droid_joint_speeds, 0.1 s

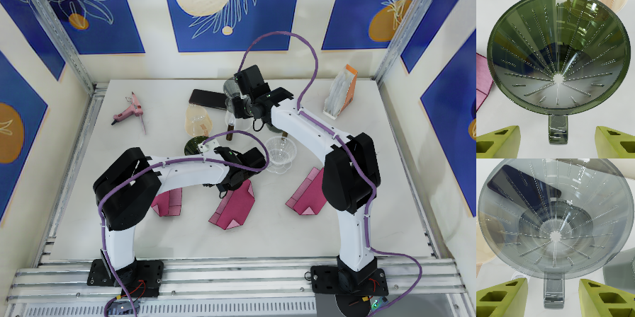R joints 35 119 104 -32 11 12, 482 -11 171, 66 22 -72, 32 -95 1, 36. L joints -53 112 75 -50 -45 -84, 312 88 74, 59 39 -71, 55 -84 -1, 52. Camera -124 -14 851, 52 2 -86, 3 -100 -1

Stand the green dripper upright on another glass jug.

[0.00, 0.00, 0.00, 0.00, 0.00, 0.00, 0.60, -0.01, -0.01, 0.01, -0.02, 0.00, -0.02, 0.45]
